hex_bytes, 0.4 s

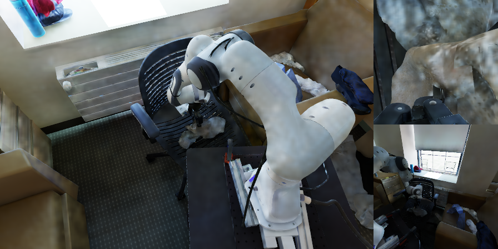R 53 1120 722, 15 94 -32, -40 35 85, 55. Camera 1147, 0 84 54, 100 0 0

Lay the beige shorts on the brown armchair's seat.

7FB7FF803804808808F49
